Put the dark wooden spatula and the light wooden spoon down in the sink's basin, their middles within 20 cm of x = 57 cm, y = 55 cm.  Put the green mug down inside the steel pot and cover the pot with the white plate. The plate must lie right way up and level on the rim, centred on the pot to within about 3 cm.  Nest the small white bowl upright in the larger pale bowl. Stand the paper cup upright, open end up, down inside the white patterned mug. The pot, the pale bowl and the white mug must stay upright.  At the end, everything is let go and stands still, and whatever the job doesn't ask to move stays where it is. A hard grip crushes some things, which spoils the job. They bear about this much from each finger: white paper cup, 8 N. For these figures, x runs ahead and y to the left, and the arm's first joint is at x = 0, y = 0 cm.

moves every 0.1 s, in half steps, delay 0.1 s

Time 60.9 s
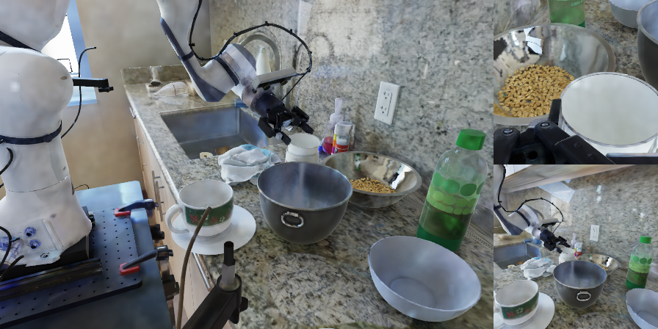C527 R537583449558541429421507439083e428475441

R501520506
R501518506
R501516506
R501516506
R503516505505498502506
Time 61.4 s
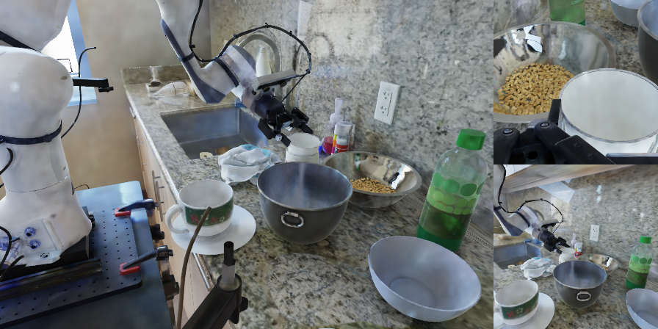C527 R537583449558540429421507439083e429476442

R502512504504500500506
R500504500503500501505
R499496498
R500492500
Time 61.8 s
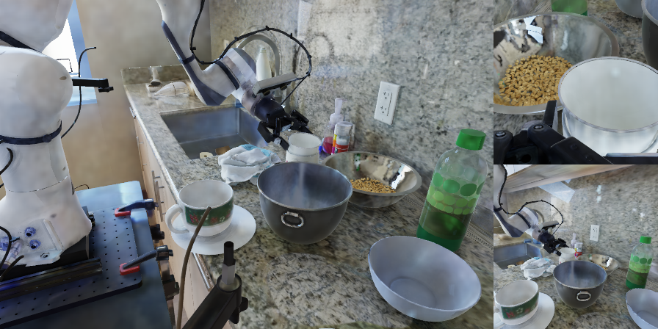C527 R538586450558542431421508439089e429477442

R500490500
R499492498
R499492498
R496494497
R496494497
R496494497
R496496497
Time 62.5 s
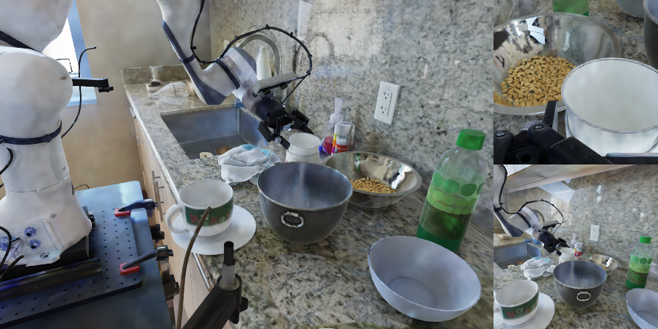C527 R538586451558543431421509439089e429477442

R496496496
R496498496
R496500496
R496500496
R496500496
